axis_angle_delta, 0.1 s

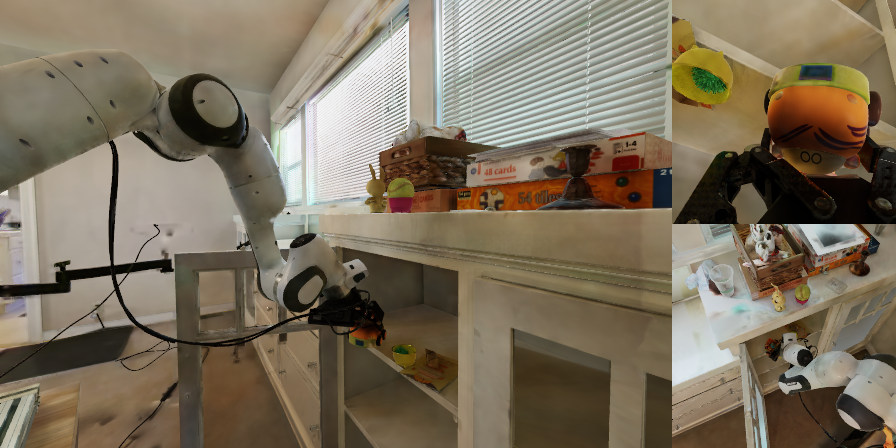R 743 52 62, 63 -1 -78, -21 96 -18, 78. Camera 176 -477 388, 65 76 -4, 76 -65 -2

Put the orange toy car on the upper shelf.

position: 5.2 0.2 -0.5; rotation: -0.34 -0.91 0.25 2.2; gripper: 3.8
